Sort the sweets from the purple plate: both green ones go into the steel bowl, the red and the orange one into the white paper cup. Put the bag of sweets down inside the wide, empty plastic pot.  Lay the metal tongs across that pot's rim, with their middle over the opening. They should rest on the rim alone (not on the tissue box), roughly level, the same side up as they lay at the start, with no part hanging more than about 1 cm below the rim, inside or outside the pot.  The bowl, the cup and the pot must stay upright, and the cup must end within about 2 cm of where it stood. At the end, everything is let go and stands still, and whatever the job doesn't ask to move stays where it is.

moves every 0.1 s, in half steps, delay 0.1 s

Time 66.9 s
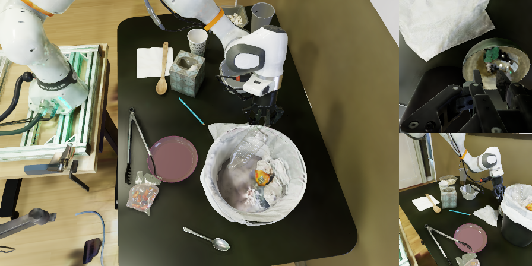C563 R553724363500589454600501502025e449615423

R296520527528426529479
R306520520531420526489
R337506509533414516489
R360492496532412506500
R392482481528424499500
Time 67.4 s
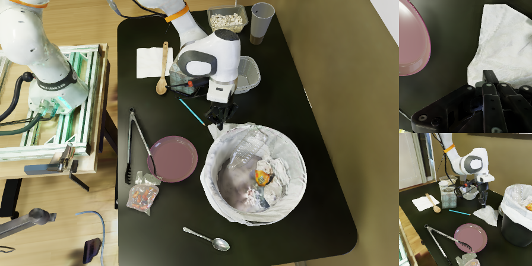C563 R519728369499595468588516545001e434591419

R417478470523438496500
R438478467517446492500
R451482466515452492500
R457484458513456491500
R460486450512460489500
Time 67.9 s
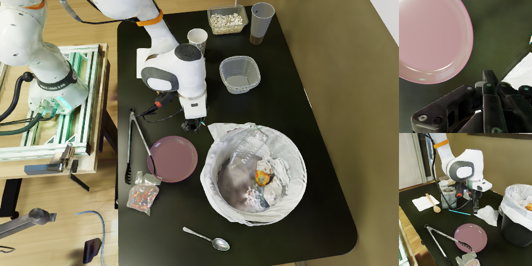C563 R496729366504599487558508581001e422579401

R462484443509462489500
R464484438509464489500
R465482434502468485500
R469480429498472480500
R467480424496476477500
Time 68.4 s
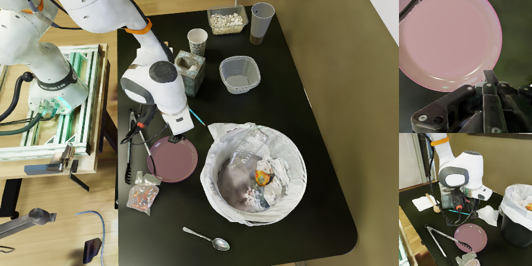C563 R484729358508600497537500593001e415576390

R468480422494478476500
R468478416491478475500
R471478411491480475500
R473476409491480475500
R474476408491482475500
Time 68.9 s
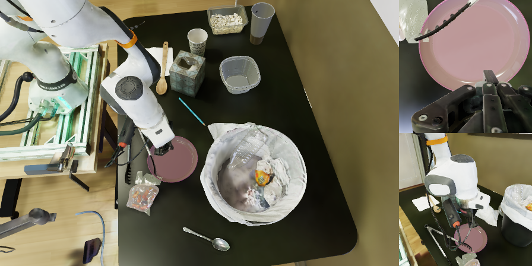C563 R474729348519598499521497598001e405574380

R478482410491484475500
R484488413491486475500
R493494417493488474500
R499496418493490474500
R494504406493494466500
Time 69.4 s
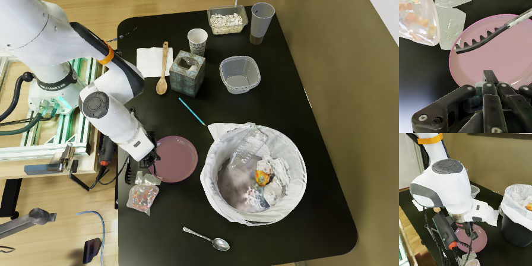C563 R465727339527596500509498600001e393574370

R486510392494500460500
R481520380494504452500
R480528373496506447500
R490532378496508447500
R501532381494510449500
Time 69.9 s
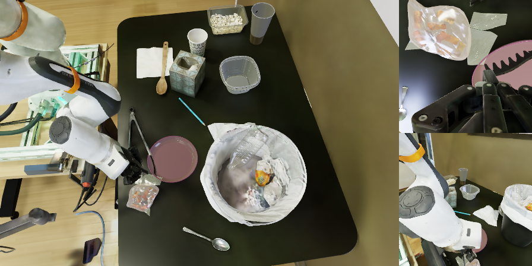C563 R455731327541591500502499600001e373583353

R516530389492510458500
R521530398493510468500
R523520412493510480500
R523508423492510485500
R517500432491510490500
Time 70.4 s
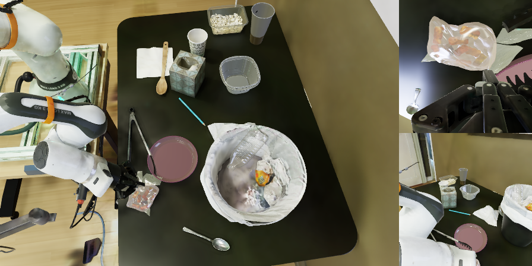C563 R452739319557582502502496600001e353602341

R511496434491510492500
R508494434491510492500
R508494434491510492500
R506498447495510494500
R503500465496508496500
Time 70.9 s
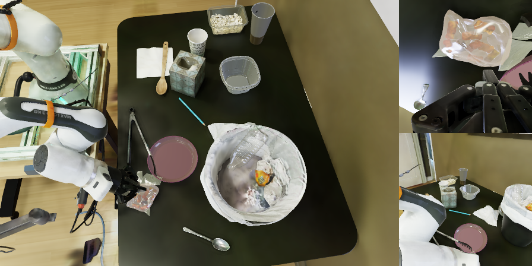C563 R454738314559581499503499600001e352604339

R502502482500506497500
R502500496
hold
R500496503
R497496503
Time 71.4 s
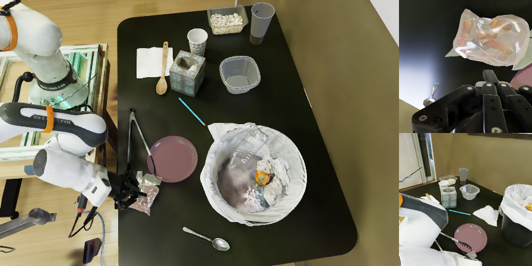C563 R454739310560580496506500600001e351607338

R497496503
R497496503
R497496503
R497496503
R497496503
R497496503
R497496503
R497496503
R497498503
R496498504
R497498503
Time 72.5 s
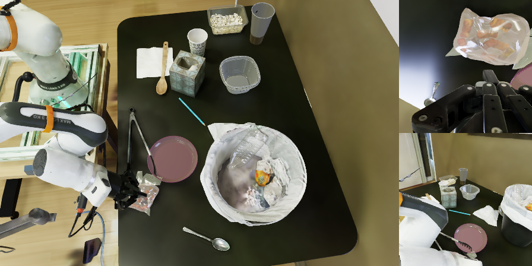C563 R454738310560580496507500600001e351606338

R497500503
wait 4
R501506501
R501512501
R501516501
R501520501
R501526501
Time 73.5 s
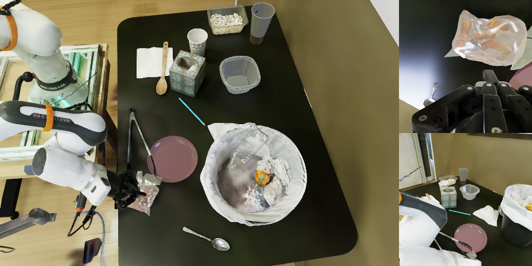C563 R454738310560580496507500600001e351606339

R504528502
R507530502
R510532502
R511532498
R513534496
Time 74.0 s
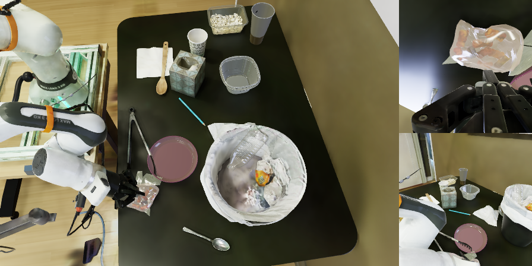C563 R452741311559581497507499600001e351606338

R515534492
R515534490
R515534490496498496500
R515536490495498497500
R515536490495498497500
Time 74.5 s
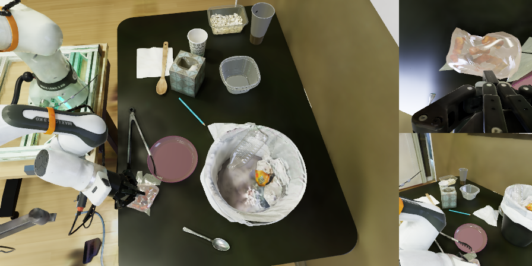C563 R452743312559581498507498600001e352608337

R515532490495498497500
R515526490495498497500
R513522488495498497500
R513522488495498497500
R513522488495498497500
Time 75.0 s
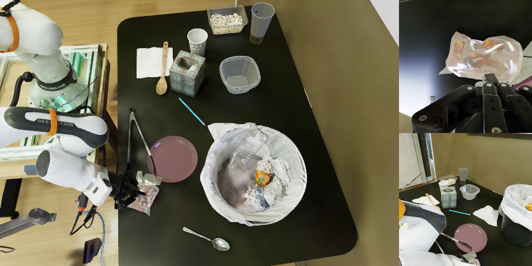C563 R452745312559581498507498600001e352610336

R512520492
R509514495
R506508497
R501504499
hold
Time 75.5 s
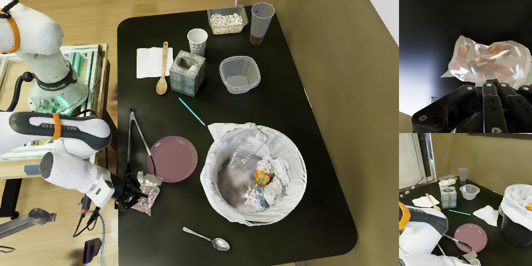C563 R454747311560580496506500600001e353614334

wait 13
R497512500
R497514500
R496514490
R495512480
R491510463
